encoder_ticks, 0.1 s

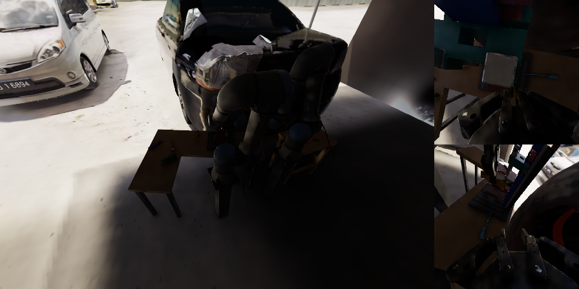R joints -71 -107 -157 35 119 -65, 375 -129 671, 39 65 -66, 90 -10 42, 42. L joints -99 -82 -148 -26 95 2, 333 88 655, 25 5 -97, -18 -98 -9, 9. Camera -509 482 1448, 66 -24 -71, -35 -94 0
1236,831,264,2443,3406,1311,42,926,1110,369,1748,3128,2072,9

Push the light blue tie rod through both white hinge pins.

1269,709,247,2520,3408,1436,42,926,1110,369,1748,3128,2072,0
